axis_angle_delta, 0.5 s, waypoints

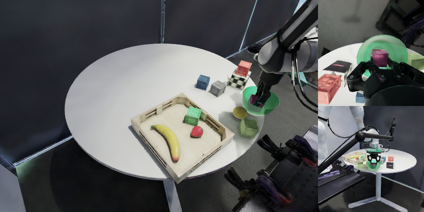R 415 -225 59, 0 0 -100, -53 85 0, 54. Camera 222 490 608, 56 -44 -71, -61 -79 1

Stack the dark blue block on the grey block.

position: 7.3 1.7 5.9; rotation: -0.69 -0.02 -0.72 0.1; gripper: 6.6
